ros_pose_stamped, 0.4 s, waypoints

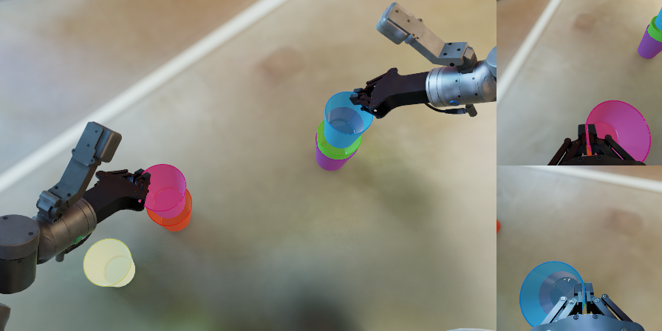R 508 -206 180, 40 59 -70, 76 -64 -11, 4. L 447 159 158, 53 -56 -64, -66 -74 10, 4. Camera 137 53 905, 37 -8 -93, -20 -98 0
right_pose: {position: {x: 0.5076, y: -0.2062, z: 0.1796}, orientation: {x: -0.845, y: -0.370, z: -0.327, w: 0.206}}
right_gripper: {position: 0.0041}
left_pose: {position: {x: 0.4470, y: 0.1594, z: 0.1584}, orientation: {x: 0.853, y: -0.302, z: 0.379, w: 0.195}}
left_gripper: {position: 0.0040}

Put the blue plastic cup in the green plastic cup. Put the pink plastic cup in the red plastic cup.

right_pose: {position: {x: 0.5060, y: -0.2039, z: 0.1436}, orientation: {x: -0.844, y: -0.372, z: -0.323, w: 0.210}}
right_gripper: {position: 0.0000}
left_pose: {position: {x: 0.4447, y: 0.1578, z: 0.1204}, orientation: {x: 0.854, y: -0.301, z: 0.375, w: 0.196}}
left_gripper: {position: 0.0000}
